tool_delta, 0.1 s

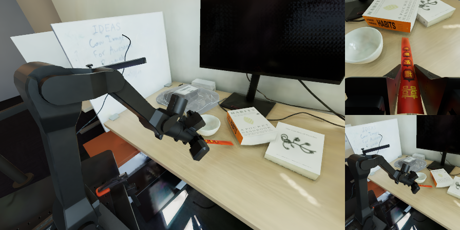R 71 417 395, 68 70 24, 31 3 -95, 19. Camera 516, -6 58 81, 99 11 0

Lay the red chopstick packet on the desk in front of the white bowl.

R487516493502508495489
